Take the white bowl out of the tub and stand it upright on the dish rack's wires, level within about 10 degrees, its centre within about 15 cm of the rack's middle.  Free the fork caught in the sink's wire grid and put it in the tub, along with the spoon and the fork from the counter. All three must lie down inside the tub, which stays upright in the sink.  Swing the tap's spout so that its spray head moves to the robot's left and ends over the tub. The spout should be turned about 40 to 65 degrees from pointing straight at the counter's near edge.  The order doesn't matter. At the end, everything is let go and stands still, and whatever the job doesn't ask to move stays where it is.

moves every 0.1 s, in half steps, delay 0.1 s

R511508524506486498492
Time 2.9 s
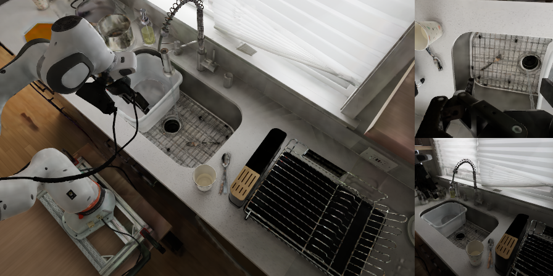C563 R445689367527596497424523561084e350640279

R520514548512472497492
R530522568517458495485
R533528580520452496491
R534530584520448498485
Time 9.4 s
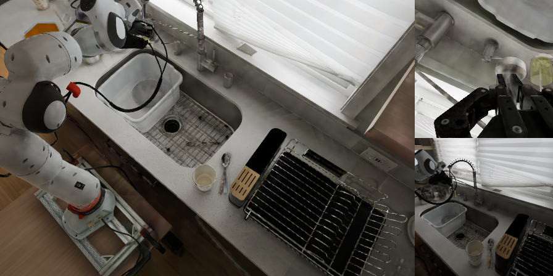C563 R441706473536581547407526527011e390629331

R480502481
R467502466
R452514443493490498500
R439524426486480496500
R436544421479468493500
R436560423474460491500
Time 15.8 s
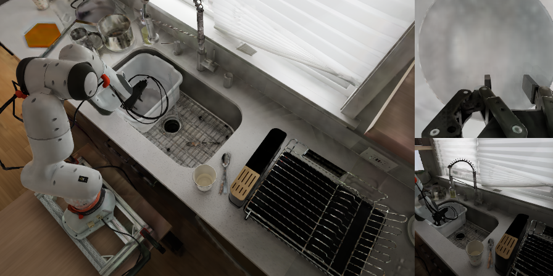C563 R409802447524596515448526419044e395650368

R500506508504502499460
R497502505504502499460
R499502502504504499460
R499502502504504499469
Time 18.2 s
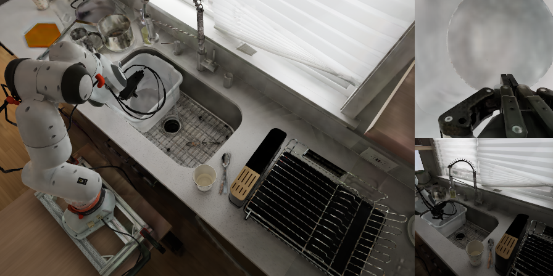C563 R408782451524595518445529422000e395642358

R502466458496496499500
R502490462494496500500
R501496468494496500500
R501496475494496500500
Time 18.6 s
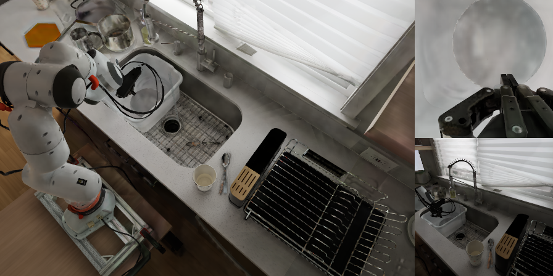C563 R408779448524595518446529421000e394638353

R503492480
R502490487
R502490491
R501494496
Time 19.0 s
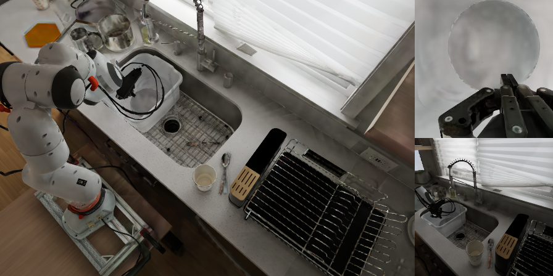C563 R408778445524596516447527420000e393637352

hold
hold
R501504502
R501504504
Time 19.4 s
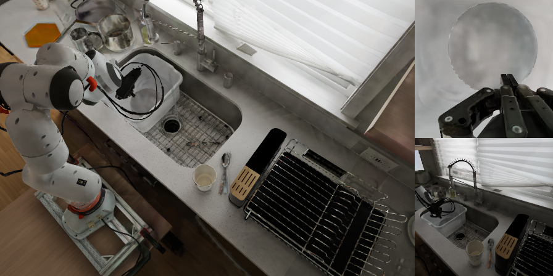C563 R408777445524596516447527420000e393637351

R499504504
R499504504
R499504504
R499504504
R499504504
R499504504
R494512500496514499514
R487518498489528499507
R481524499485540498512
R474526503483546499500
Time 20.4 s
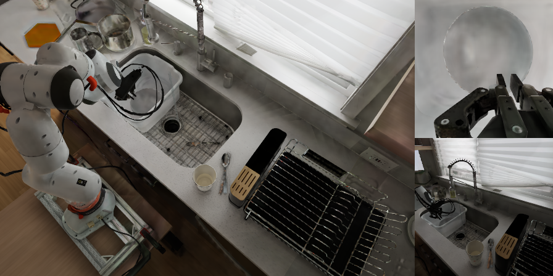C563 R407779443526596509440523424009e393638352

R473528506482548497513
R475530507480548497507
R479532508480548495512
R481532507482550495507
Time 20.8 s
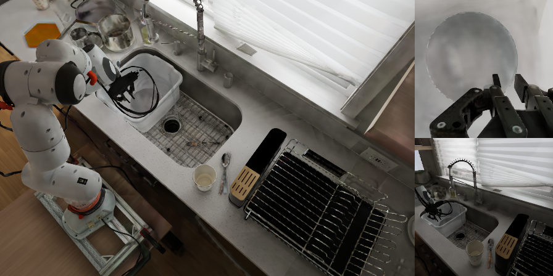C563 R403783441526596493424516437024e392641358

R484532509482550495513
R484532509482550495507
R484538511484542494508
R487546512488534493500
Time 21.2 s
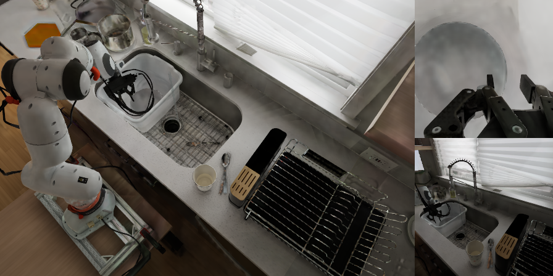C563 R401787440523595477412510454037e392646365

R491558513492524494500
R495568512496516495500
R501568512498510494500
R506566515500508494500
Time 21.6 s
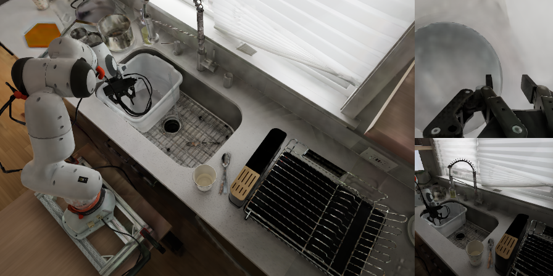C563 R399796439521593471409508460040e392652371

R509556518504506493500
R512546521506504492500
R512530521506502492500
R513516523506502492500
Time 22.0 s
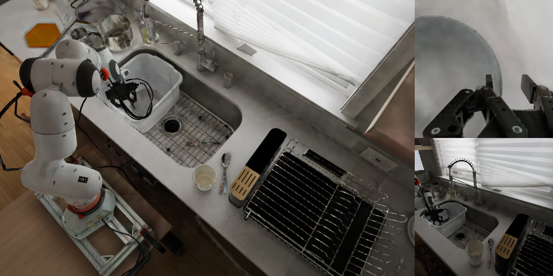C563 R398803439520593469408507462040e393657374

R513508523508502491460
R512504521508500491460
R511504518506500492463
R511504516506500492472
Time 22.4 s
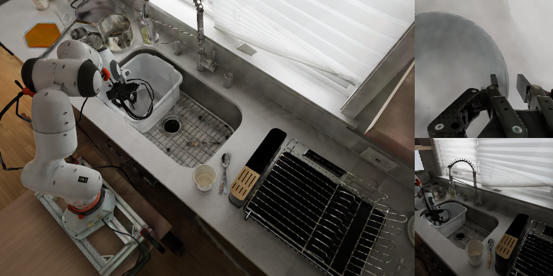C563 R399803440520593470408508462020e393657375

R508504512504500493480
R503506510503500495488
R502506506501500498489
R501508504502500499490
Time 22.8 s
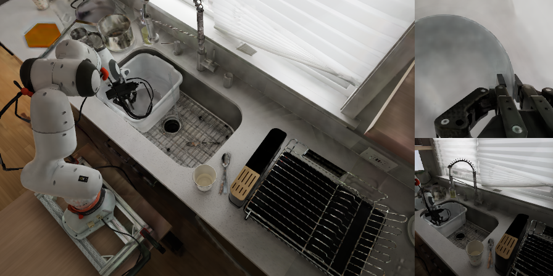C563 R400803441523593471408512463010e392657375

R501508502
R501508502
R500508500
R500506500
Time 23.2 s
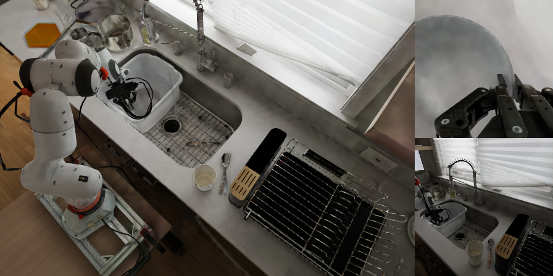C563 R400803441524593472408512463010e392657375

R502492501
R502478501
R505454505502498499490
R509430508503496497490
R514400513508492483490
R518376513511488472492
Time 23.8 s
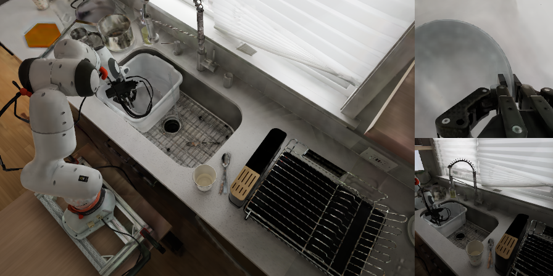C563 R401799445526593475409515462006e391655374

R520356511514486463495
R521342507516488454500
R521364492510494464500
R519396480506500476496
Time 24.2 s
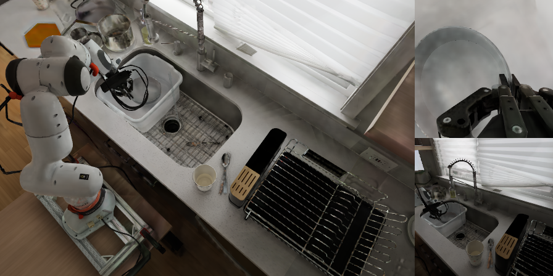C563 R402785451542590486416533456005e387651370

R518428470502504485496
R522448469499504490496
R522456469497506490496
R517456472500504492496
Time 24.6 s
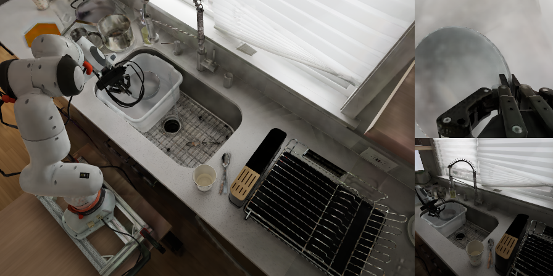C563 R403782450545588487417536456005e385647366

R513456480500504494496
R507460488
R502472493
R499486498
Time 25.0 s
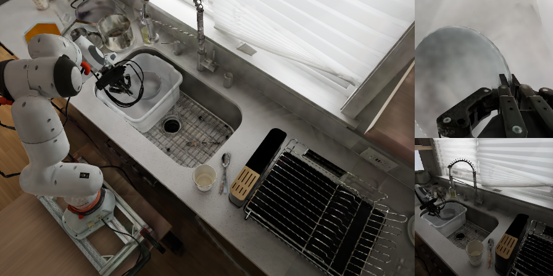C563 R405776447548587486418538458005e385645364

hold
R497508503
R497510503
R497510505
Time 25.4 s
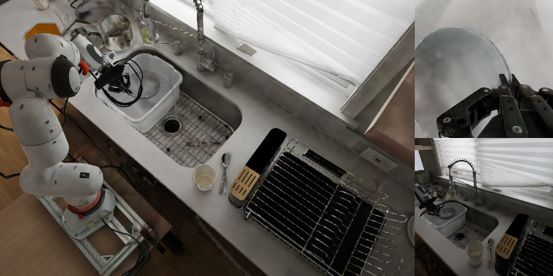C563 R405775446548587486418538458005e385644362

R498508507
R498508507
R498506507
R498506509
R498502509
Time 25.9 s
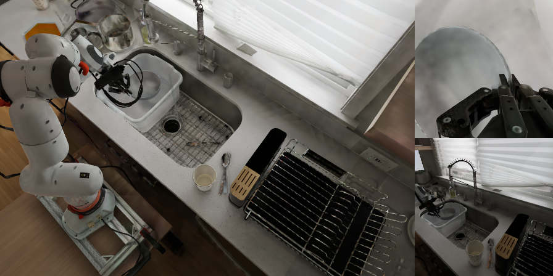C563 R405776446548587485418538458005e385644363

R499502511
R498500509
R500500506
hold
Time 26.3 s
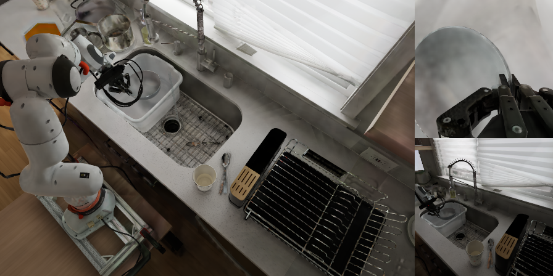C563 R404776447548587486418538458005e385644363

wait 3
R496468495
R493434490
R493388481502500501496
R493350469
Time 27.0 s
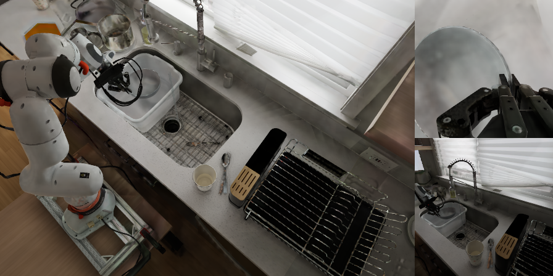C563 R404772449548587487418539459005e385642360

R510328454501500504496
R511370451
R524376439
R548390426
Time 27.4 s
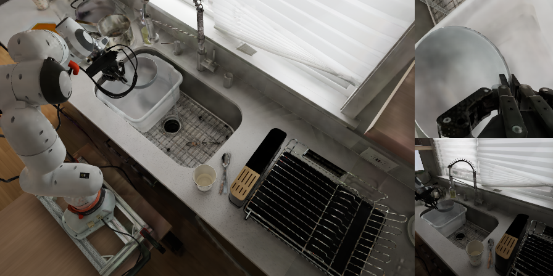C563 R405750447548587489417541461005e385635349

R568388416495498504496
R589388410
R604392406
R609398402
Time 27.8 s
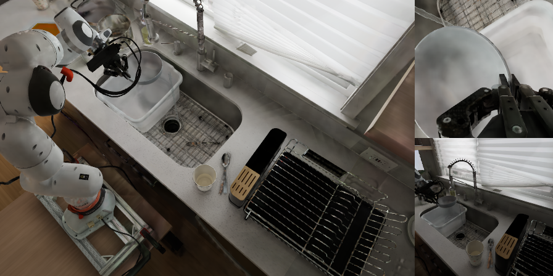C563 R417734439548587488417541461005e386630337

R609404402497498505496
R606406403497498505496
R602408406497498505496
R601410409498498507496
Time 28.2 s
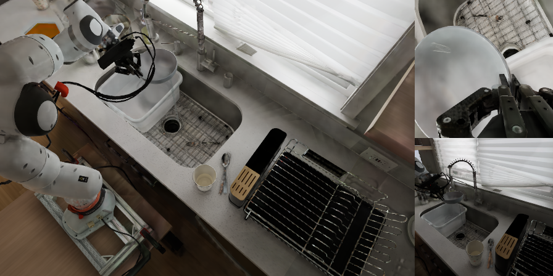C563 R436719428549586487417541462005e386627324

R601412411498498507496
R588428417498498507496
R576442424499496504496
R564452432499496504496
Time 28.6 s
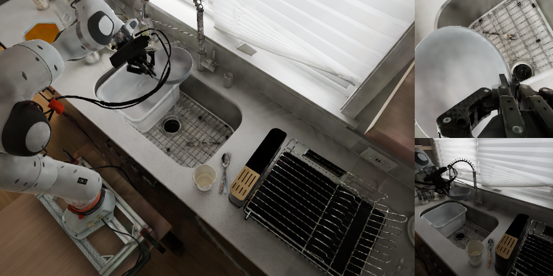C563 R452707418548587486416540464005e386626315

R543468448499494504496
R545472448497494503496
R551472444497494503496
R560468435497496503496
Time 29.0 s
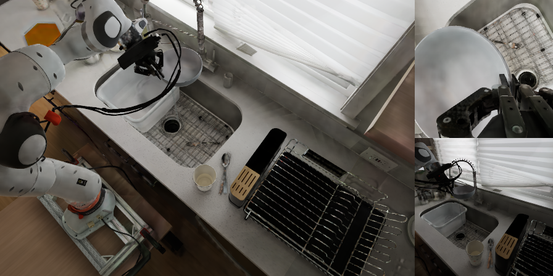C563 R460702411547587486415540464005e386626310

R551472444
R554472441
R555472438498494501496
R564472432498494501496
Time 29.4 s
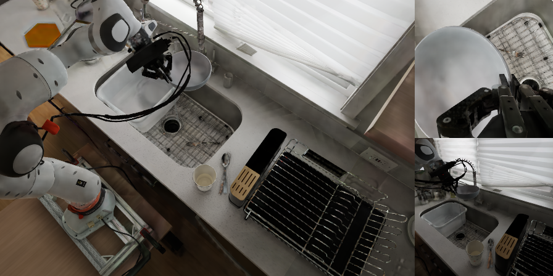C563 R469699404545588485414538465005e386626306

R554478441499494498496
R556482440499494498496
R555484438499492498496
R562486434500492500496
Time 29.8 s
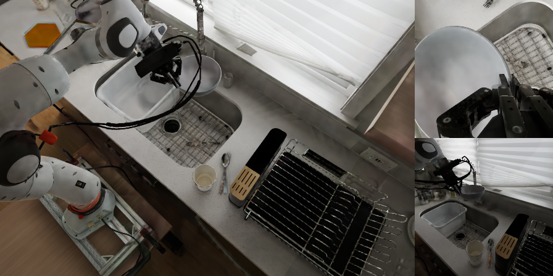C563 R477695395545588484414538466005e386626303

R551490446502492499496
R555494445502492499496
R556496442501490498496
R563498436501490498496
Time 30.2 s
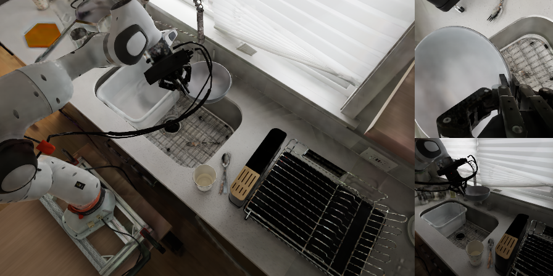C563 R486694386544588483413537467005e386627301

R552498448503490497496
R551498446504492499496
R552498443503492497496
R561500437503492497496
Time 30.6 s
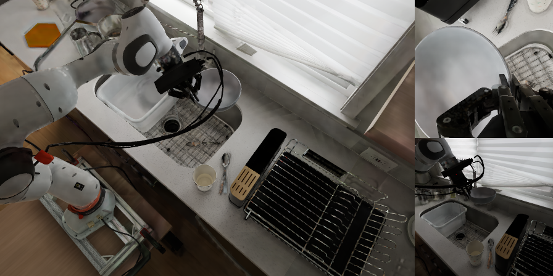C563 R494694377544588482413537467005e386627299

R550500448503490497496
R551500446503490497496
R552500443501490498496
R561498437501490498496
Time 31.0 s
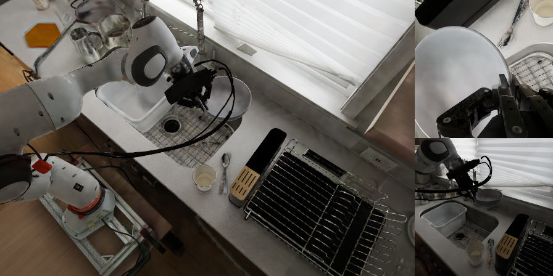C563 R502694368544588482413537468005e386627297

R550498448503492497496
R554498447503492497496
R558496448503492497496
R567496442501492498496
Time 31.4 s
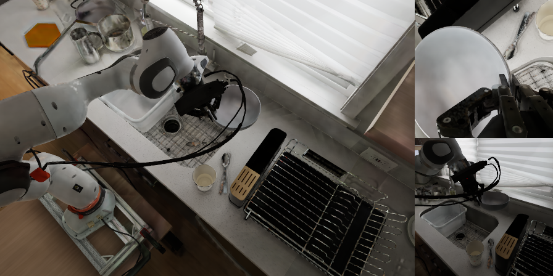C563 R509695358544588483413537468005e386627296

R559494452501492498496
R565492450501492496496
R569492451501492496496
R578492445499492496496
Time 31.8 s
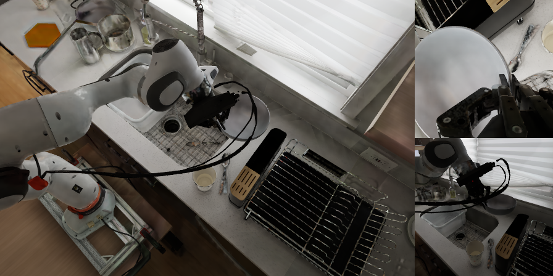C563 R516695349544588483413537469005e387627296

R568494456499494496496
R570494453499494498496
R572494452501494498496
R578494446501494498496
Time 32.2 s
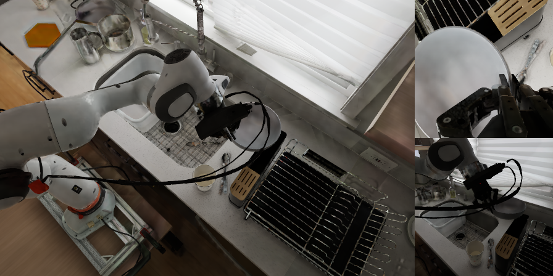C563 R524694340544588482413537468005e389627297

R567494458503494497496
R570494455503494497496
R572494454504494499496
R580494446502494499496
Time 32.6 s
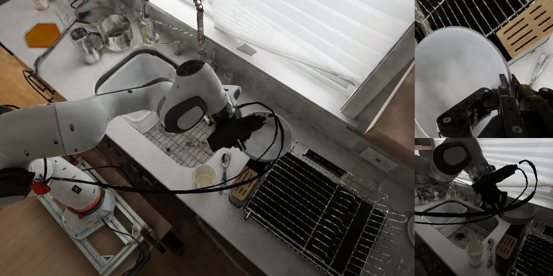C563 R532695331544588482413538469005e392627300

R571492457
R574492454
R578492453501496496496
R584492443501496496496
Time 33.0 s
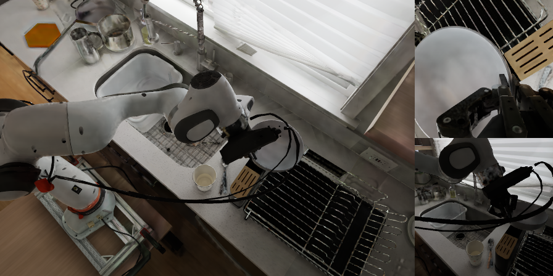C563 R540695323543589483412537469005e397627304

R574492452501496496496
R576492447498496494496
R580490444498496494496
R586490436498496494496
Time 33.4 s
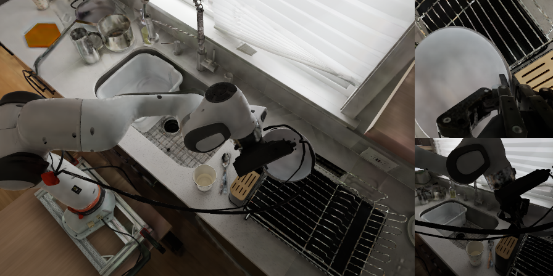C563 R548695314543589484412537469005e402628310

R576490445498498494496
R579498442496498495496
R583506441496498495496
R589512433496498495496
